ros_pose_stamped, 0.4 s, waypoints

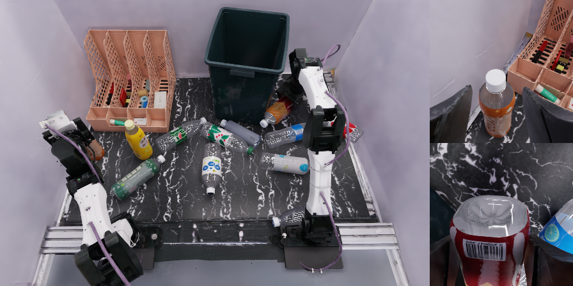R 518 -288 97, 27 -15 -95, -72 -68 -10, 58. L 288 479 263, 85 52 -1, 52 -85 0, 55. Camera -179 4 954, 51 1 -86, 0 -100 -2
right_pose: {position: {x: 0.5178, y: -0.2882, z: 0.0974}, orientation: {x: 0.904, y: -0.397, z: 0.157, w: 0.014}}
right_gripper: {position: 0.0583}
left_pose: {position: {x: 0.2885, y: 0.4787, z: 0.2630}, orientation: {x: -0.684, y: -0.191, z: -0.677, w: 0.192}}
left_gripper: {position: 0.0550}

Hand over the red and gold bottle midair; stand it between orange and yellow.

right_pose: {position: {x: 0.5132, y: -0.2853, z: 0.1078}, orientation: {x: 0.905, y: -0.397, z: 0.155, w: 0.006}}
right_gripper: {position: 0.0174}
left_gripper: {position: 0.0559}
